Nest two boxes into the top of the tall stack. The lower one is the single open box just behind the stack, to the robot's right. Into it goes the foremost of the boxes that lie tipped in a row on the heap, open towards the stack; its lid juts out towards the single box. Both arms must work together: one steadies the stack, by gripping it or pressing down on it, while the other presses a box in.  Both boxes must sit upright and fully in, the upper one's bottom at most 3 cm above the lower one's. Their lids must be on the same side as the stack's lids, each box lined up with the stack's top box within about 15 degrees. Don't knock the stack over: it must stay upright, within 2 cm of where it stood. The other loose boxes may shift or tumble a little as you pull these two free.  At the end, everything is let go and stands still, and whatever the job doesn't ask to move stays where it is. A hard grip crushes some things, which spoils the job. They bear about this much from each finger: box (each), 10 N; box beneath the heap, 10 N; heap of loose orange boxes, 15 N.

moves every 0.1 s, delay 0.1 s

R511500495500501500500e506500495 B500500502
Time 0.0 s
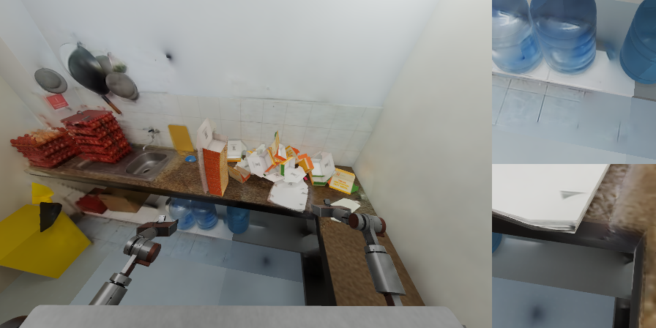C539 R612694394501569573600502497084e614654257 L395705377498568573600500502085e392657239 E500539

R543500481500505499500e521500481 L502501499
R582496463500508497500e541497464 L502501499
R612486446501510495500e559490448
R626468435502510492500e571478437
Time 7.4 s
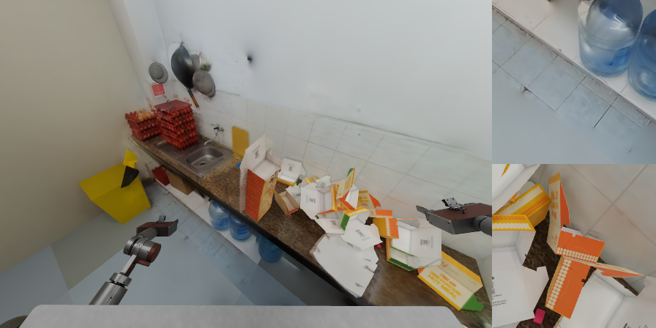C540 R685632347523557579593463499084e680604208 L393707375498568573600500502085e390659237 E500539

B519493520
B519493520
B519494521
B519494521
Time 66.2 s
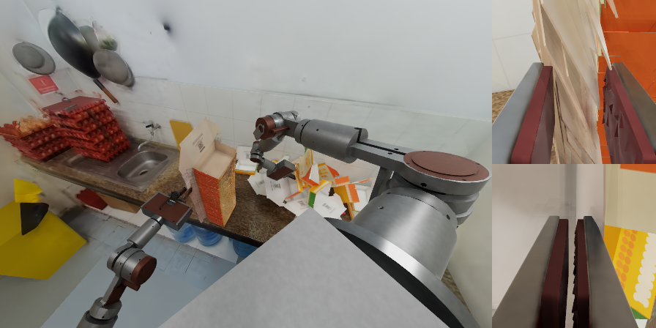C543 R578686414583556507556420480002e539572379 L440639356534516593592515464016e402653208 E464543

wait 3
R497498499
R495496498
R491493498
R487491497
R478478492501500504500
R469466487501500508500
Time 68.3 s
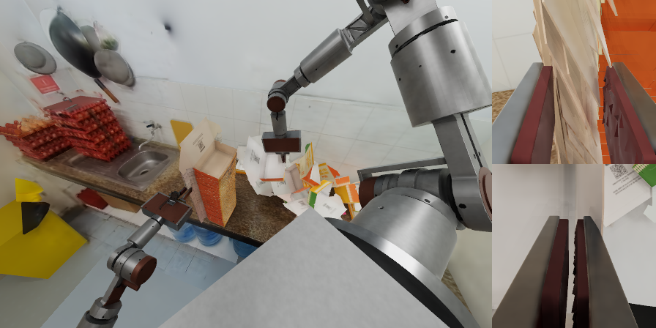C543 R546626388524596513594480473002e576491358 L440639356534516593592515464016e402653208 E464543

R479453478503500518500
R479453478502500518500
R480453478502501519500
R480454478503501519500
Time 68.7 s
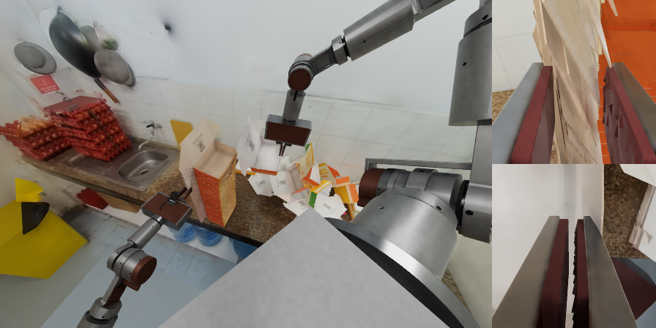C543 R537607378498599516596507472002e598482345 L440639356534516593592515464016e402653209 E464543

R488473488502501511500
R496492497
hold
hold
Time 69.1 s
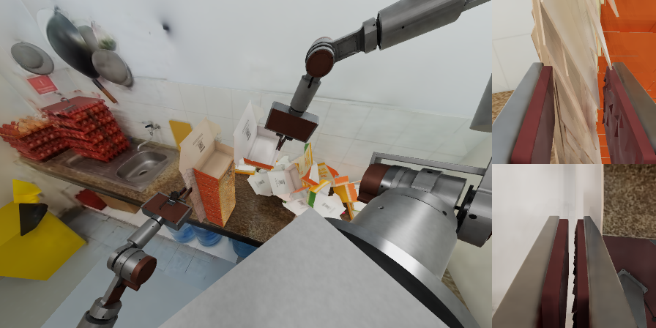C544 R537597373484597518594521471002e614480337 L445639356534516593592515463016e406653208 E464543

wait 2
R474495501502501503500e481495501
R413486495504502510500e440486502
R367485476504501516500e408484501
R388494466501499514500e421491498
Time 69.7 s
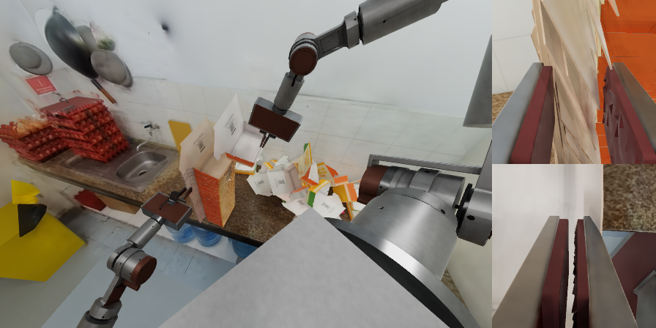C544 R514593372475594522590532469002e602478337 L445639356534516593592515463016e406653208 E464543

R451501480499497505500e463498498
R492502496
hold
hold
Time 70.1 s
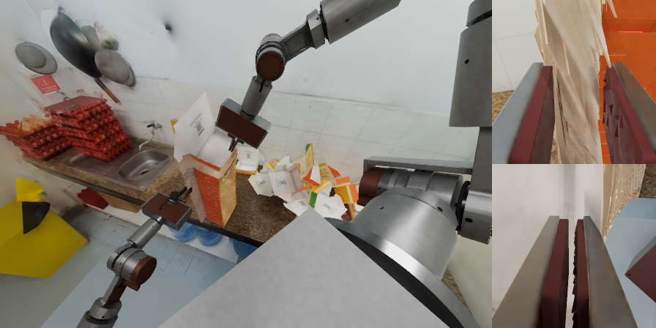C543 R488592365466592521587539471002e579476338 L440639356534516593592515464016e402653208 E464543

hold
R498505502
R496511503
R495513504500501501500
R496513505
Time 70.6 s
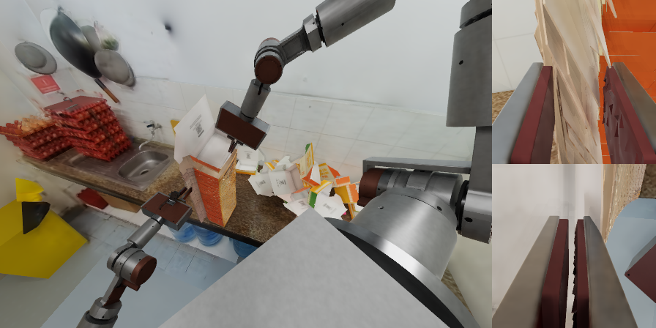C543 R487594365466592521587539471002e578476339 L440639356534516593592515464016e402653208 E464543

R497510504
R498510502
R499511502
R499509502
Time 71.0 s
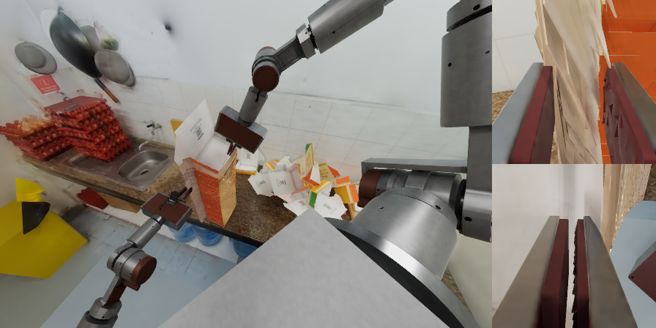C543 R485599367465591521587540470002e574478340 L440639356534516593592515464016e402653208 E464543

R501507498
R503506495
R503505495
R500504499497500498500
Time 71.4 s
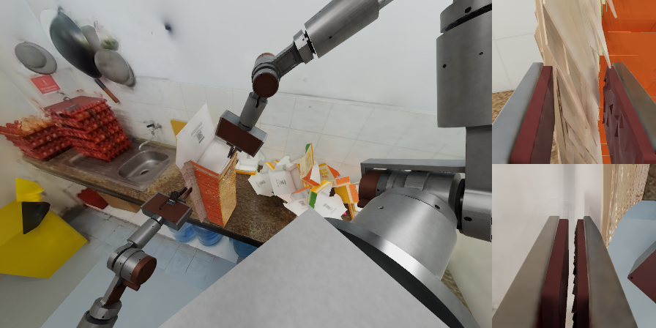C543 R486602366465591521587540470002e572478341 L440639356534516593592515464016e402653208 E464543

R498505503494500496500
R498505504493500496500
R499505503493500496500
R499504501495500497500
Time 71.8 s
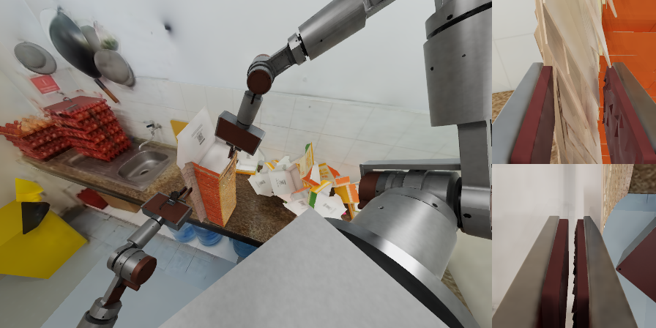C543 R486604368470594516588534468002e572482346 L440639356534516593592515464016e402653208 E464543

R499504501497500498500
R499504501
R499504502498500499500
R499503502
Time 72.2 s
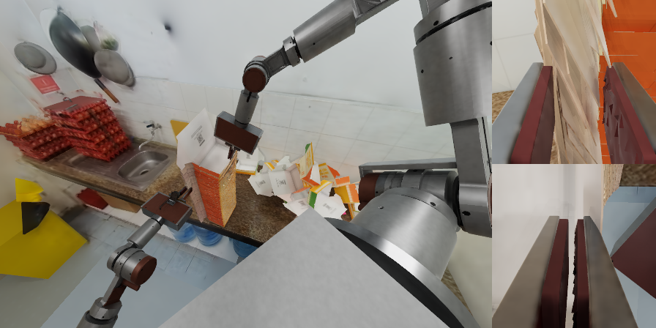C543 R485606368473596511590529466002e571485351 L440639356534516593592515464016e402653208 E464543

R499503501498501499500
R500503501
R500503501499500499500
R499502502
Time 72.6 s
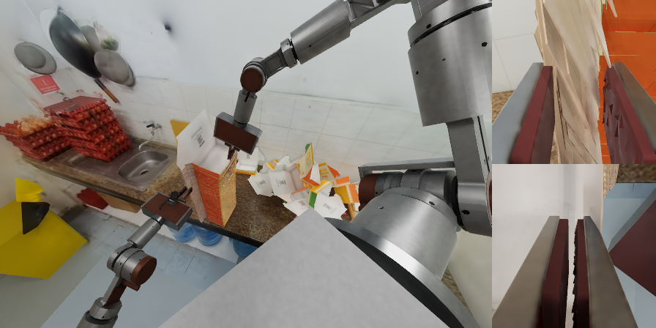C543 R485607369474596509590527465002e570486352 L440639356534516593592515464016e402653208 E464543

R499502501
R500503501
R500503501
R500503501
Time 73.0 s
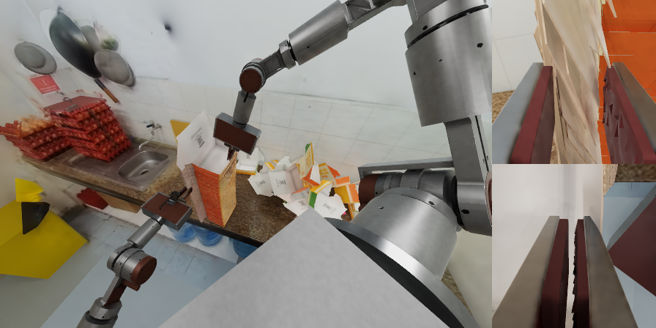C543 R485608369475596508590526465002e570487353 L440639356534516593592515464016e402653208 E464543

R499503500
R499503500
R500503501
R500502501
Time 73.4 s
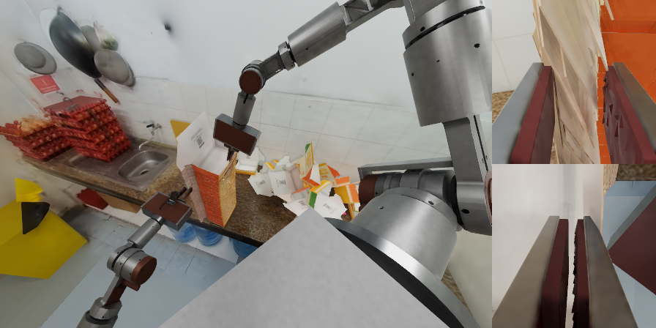C543 R484608369474596508590527465002e569488354 L440639356534516593592515464016e402653208 E464543

hold
hold
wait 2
R500500500499500500540
R500500500499500500540
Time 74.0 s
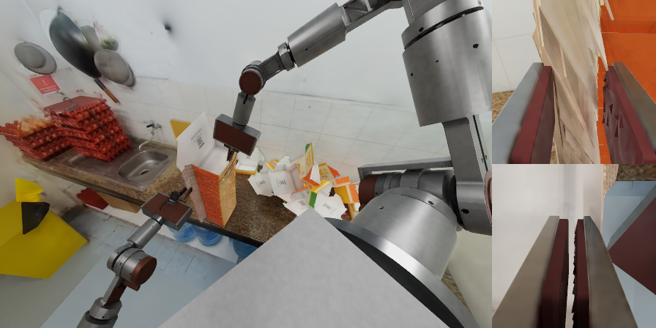C543 R484609369474596508590527465010e569488354 L440639356534516593592515464016e402653208 E464543

R500500500500500500540
R500500500500500500540
R500500500500500500531
R500501500500500500511
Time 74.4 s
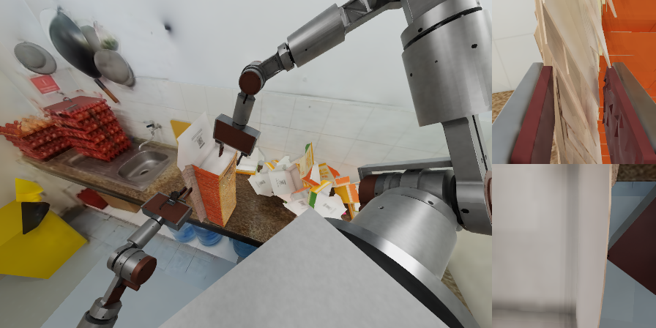C543 R484609369474596508590527465078e569488354 L440639356534516593592515464016e402653208 E464543

hold
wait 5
R499501500
R499502501
R499502501
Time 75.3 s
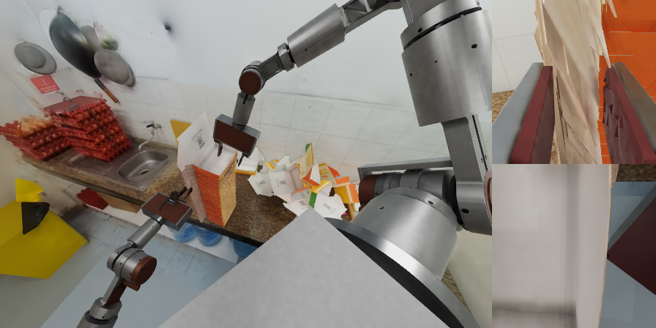C543 R484609369474596507590527465083e569488354 L440639356534516593592515464016e402653208 E464543

R499502500501500499500
R499503500
R498503501
R498503501
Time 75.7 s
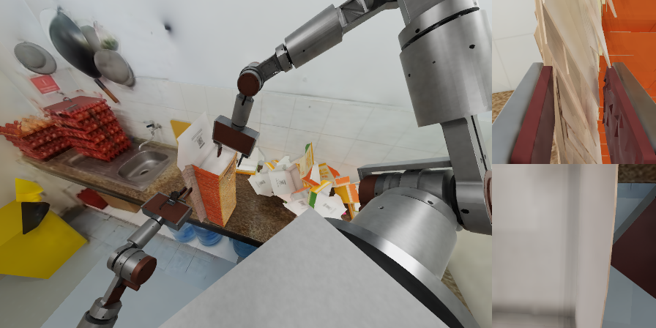C543 R484610369475597508590526466083e567488354 L440639356534516593592515464016e402653208 E464543

R499503500
R499503501501501500500
R498502501
R499502500
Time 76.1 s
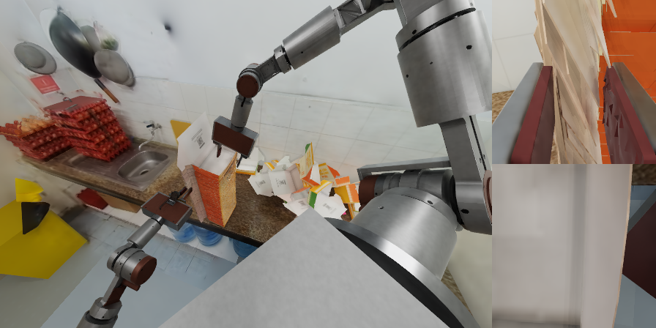C543 R483611370475596509590527465083e566488354 L440639356534516593592515464016e402653208 E464543

R499503501
R498503501501500499500
R499503500
R499503501
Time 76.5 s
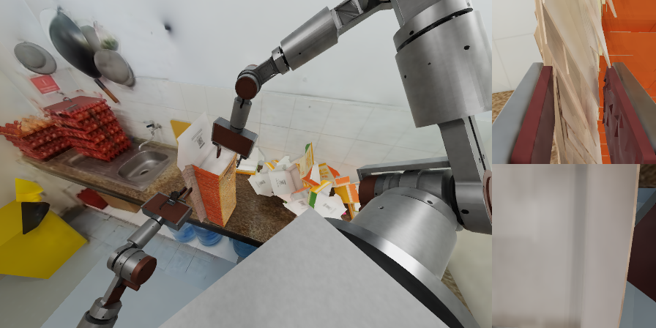C543 R482612370476597510590526465083e565488353 L440639356534516593592515464016e402653208 E464543

R499503501
R498502501
R498502501501500500500
R499503501
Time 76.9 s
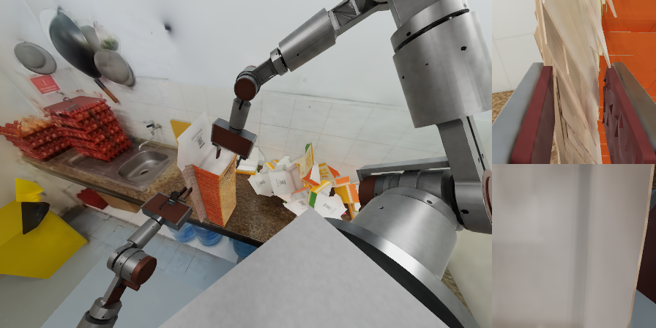C543 R482613370476597510590526465083e563489354 L440639356534516593592515464016e402653208 E464543

R499503500
R499503500501500499500
R499503501
R498503501
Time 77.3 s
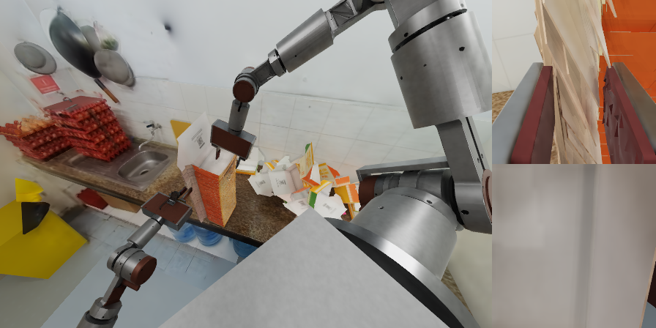C543 R482614371477597511590526466083e562489353 L440639356534516593592515464016e402653208 E464543

R498503501
hold
R499502500501501500500
R499502500
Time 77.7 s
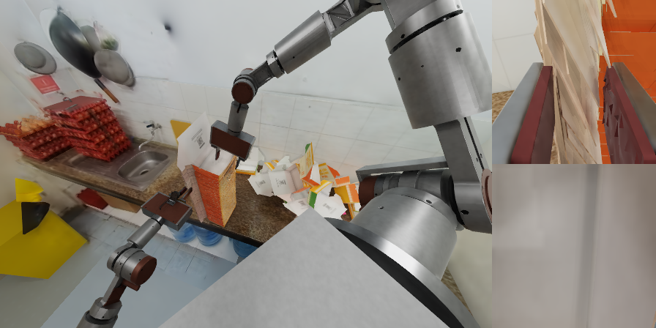C543 R481615371477597512590526466083e560489353 L440639356534516593592515464016e402653208 E464543

R499502501
R499503501
R499503500501500500500
R499503500
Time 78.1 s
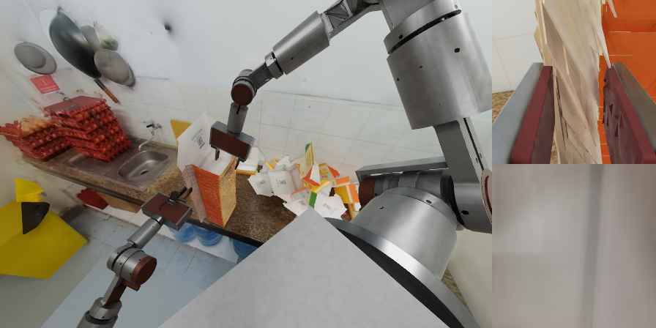C543 R480616371477596513590526465083e559489352 L440639356534516593592515464016e402653208 E464543

R498502501
R499503501501500499500
R499503501
R498503500
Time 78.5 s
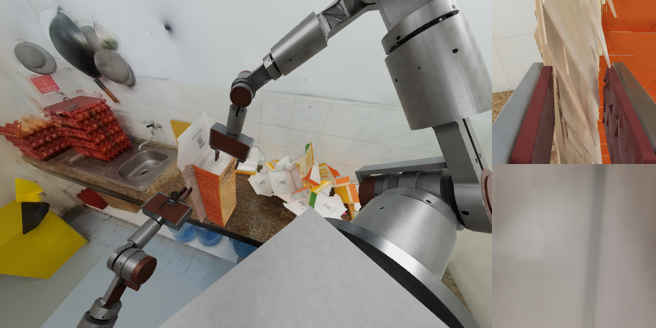C543 R480617371478596514590526466083e557489352 L440639356534516593592515464016e402653208 E464543

R498503501
R499503501
R499502500501501500500
R499502501
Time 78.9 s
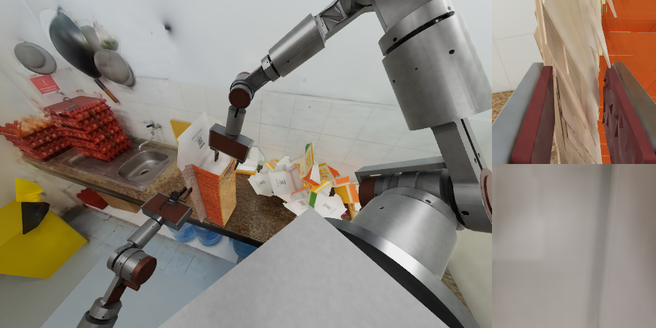C543 R480618372478596514590526466083e556489352 L440639356534516593592515464016e402653208 E464543

R498503501
R498503500
R499503500501500499500
R499503501
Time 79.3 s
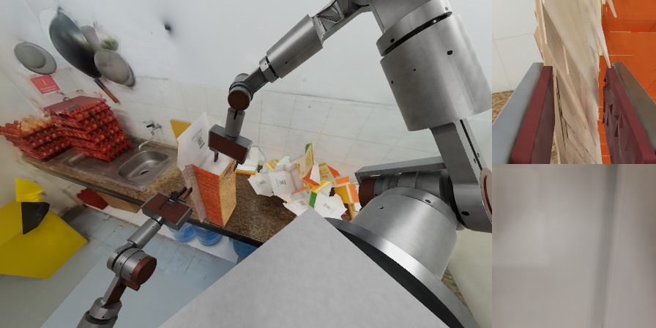C543 R479619372478596516590526465083e554489351 L440639356534516593592515464016e402653208 E464543

R498503501
R499502501
R499503501
R499503500501500500500
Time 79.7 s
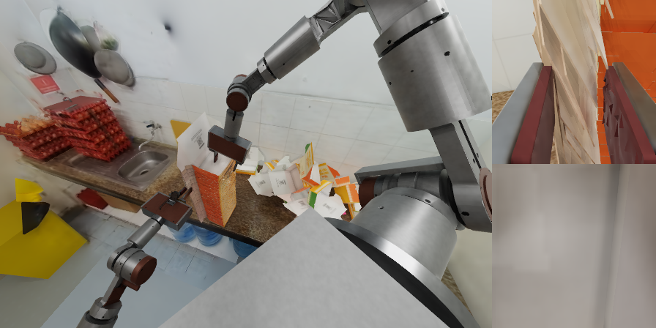C543 R479620372479596516590526466083e553490351 L440639356534516593592515464016e402653208 E464543

R500500500
R500500500
hold
hold
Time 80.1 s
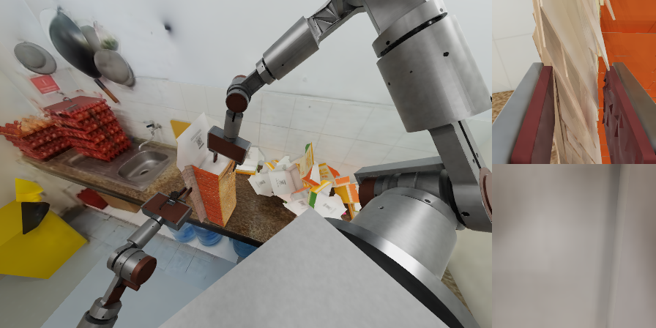C543 R478620372479596517590526466083e552490351 L440639356534516593592515464016e402653208 E464543

L500500500500500500540
L500500500500500500540
L500500500500500500531
L500500500500500500510
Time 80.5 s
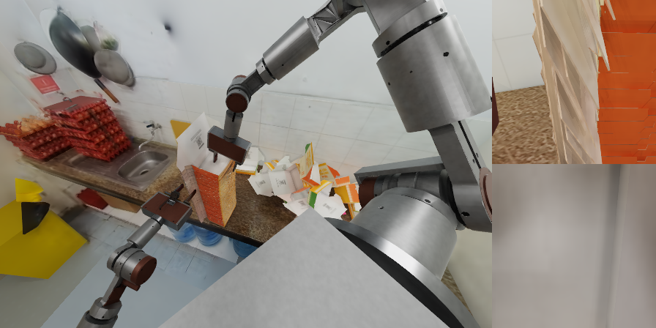C543 R478620372479596517590526466083e552490350 L440639356534516593592515464058e402653208 E464543

hold
hold
hold
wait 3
R503483496 L497490492
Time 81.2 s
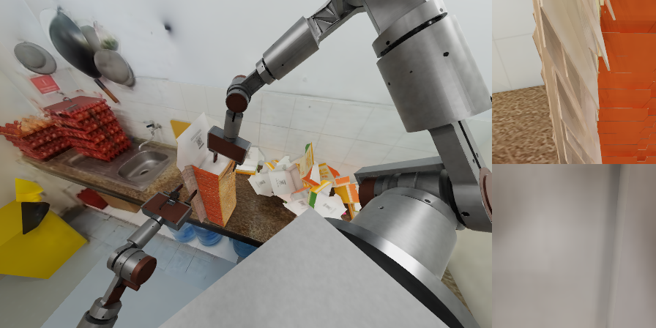C543 R478620372479596517590526466083e553489350 L440639356534516593592515464064e401653208 E464543

R507465491 L494480483
R508457491 L492477479
R508457491 L492478479
R511459498 L492478480
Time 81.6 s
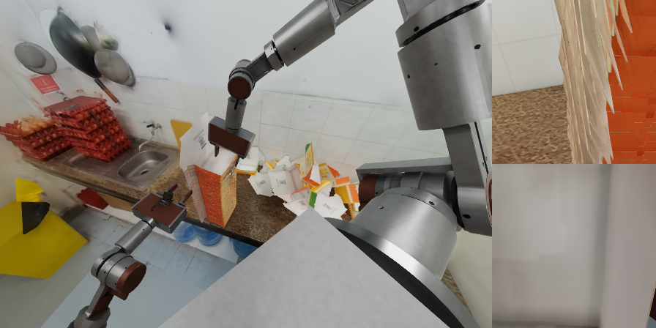C543 R482607370480596517590525465084e560484346 L437631350534516593592515464064e399654206 E464543

R513460505 L492478480
R516465516 L493478480
R519469524 L493478480
R520472527 L492477480
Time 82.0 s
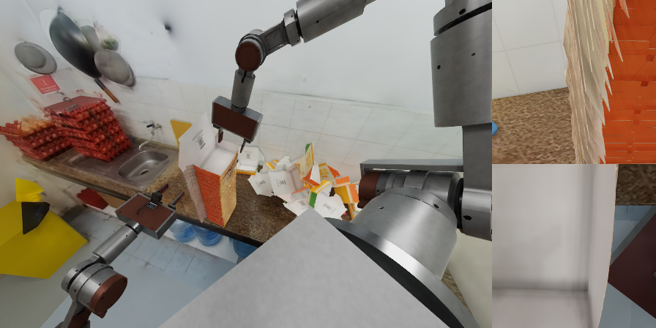C543 R488592373479596517591525466084e573480343 L434621341534516593592515464064e393652203 E464543

R520473528 L492477480
R520474529 L493478480e376440504
R520474529e524499512 L490478480501500504500e381417502
R512485517e514498510 L492486487502501504500e435444499
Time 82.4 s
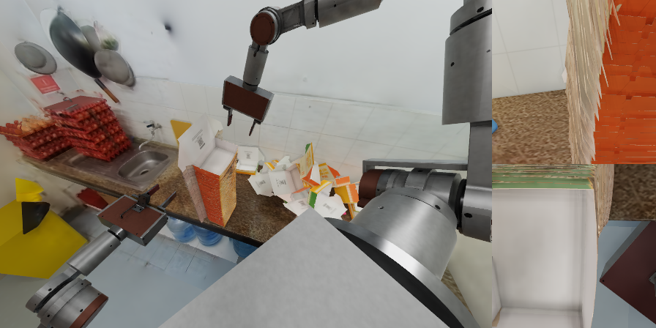C543 R496581384479596517590525466084e583480346 L432612333534516593593512464064e370642202 E464543

R503495505 L494494496502501504500
hold
hold
hold
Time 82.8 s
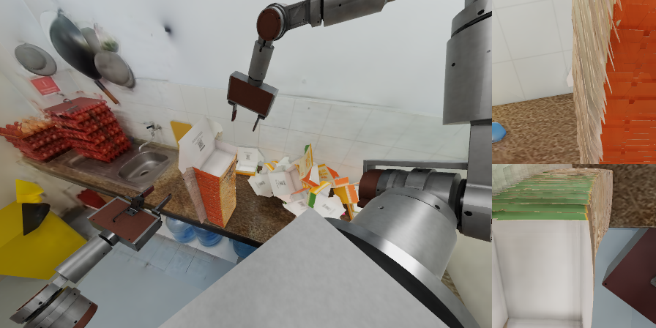C543 R500579390479596518590526464084e588481349 L431610332534515593592516464064e356631204 E464543

hold
hold
hold
hold
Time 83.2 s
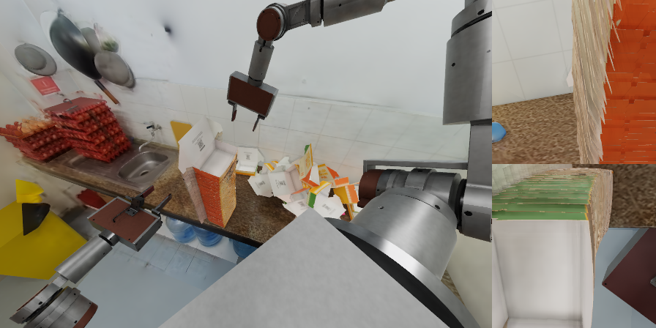C543 R500579390479596518590526464084e588481349 L431610332534515593592516464064e356631204 E464543

hold
hold
hold
hold
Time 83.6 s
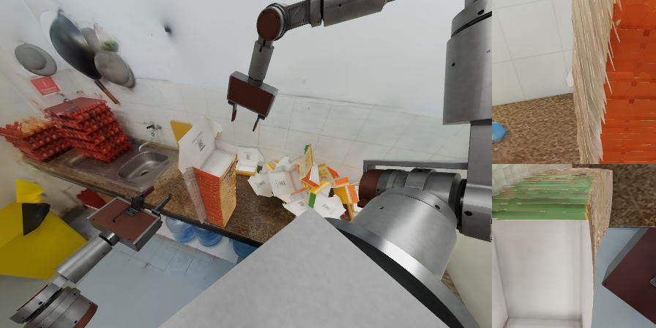C543 R500579390479596518590526464084e588481349 L431610332534515593592516464064e356631204 E464543

hold
hold
hold
hold
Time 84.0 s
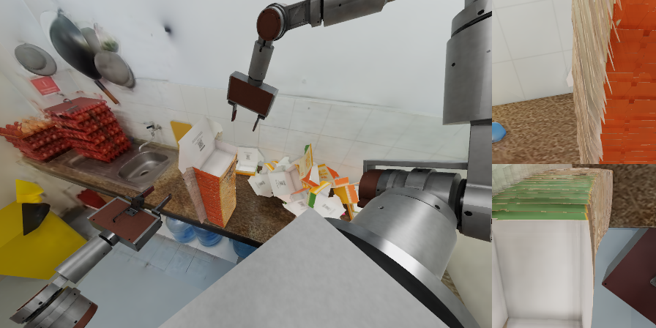C543 R500579390479596518590526464084e588481349 L431610332534515593592516464064e356631204 E464543

done
